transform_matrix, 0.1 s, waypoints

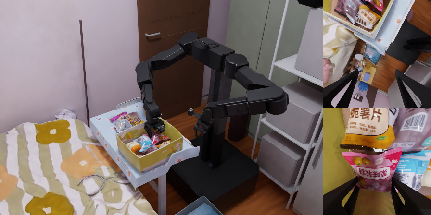R 451 48 62, 1 12 -99, 100 -2 1, 63. L 313 297 197, 12 -23 -97, -88 -47 0, 86. Camera 1211 1250 1241, -46 -68 -56, -83 56 0
right matrix: 0.017 1.000 0.012 0.451 0.992 -0.018 0.122 0.048 0.122 0.010 -0.992 0.062; gripper: 0.063
left matrix: 0.456 -0.882 0.118 0.313 -0.852 -0.471 -0.227 0.297 0.256 0.003 -0.967 0.197; gripper: 0.086

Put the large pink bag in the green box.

right matrix: 0.015 1.000 0.011 0.449 0.994 -0.016 0.108 0.048 0.108 0.010 -0.994 0.054; gripper: 0.061
left matrix: 0.454 -0.883 0.121 0.312 -0.852 -0.470 -0.231 0.297 0.260 0.002 -0.966 0.197; gripper: 0.088
